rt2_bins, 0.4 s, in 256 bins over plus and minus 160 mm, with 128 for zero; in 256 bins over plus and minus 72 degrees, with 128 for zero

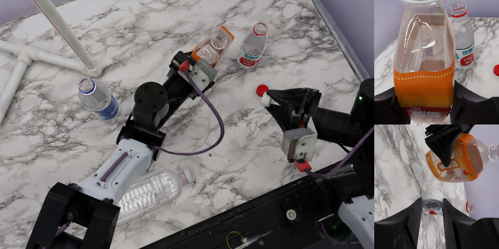R 241 -238 180, 66 67 -33, 60 -21 77, 29. L 400 -163 143, 44 -90 0, -87 -42 -26, 43. Camera 135 -3 777, 22 -10 -97, -41 -91 0

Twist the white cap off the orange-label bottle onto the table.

0 128 128 128 128 128 128 255 131 125 99 124 135 126 255
